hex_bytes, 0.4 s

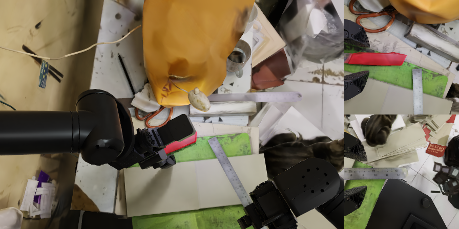R 218 952 -52, 8 99 -14, -89 1 -46, 49. L -12 941 127, 31 94 14, 41 0 -91, 46. Camera 1001, 0 97 23, 100 0 0

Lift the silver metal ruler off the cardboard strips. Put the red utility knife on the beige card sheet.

7FE7FC85680080080076B8047F98868008008007E1
